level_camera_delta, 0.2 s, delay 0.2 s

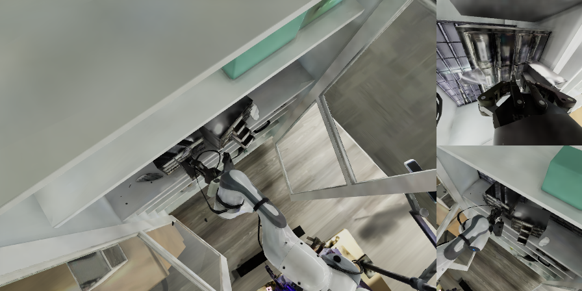R -123 1033 185, -78 34 53, 22 94 -27, 19. Camera 1124, 0 97 24, 100 0 0

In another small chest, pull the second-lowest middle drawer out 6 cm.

R490502509499501501501
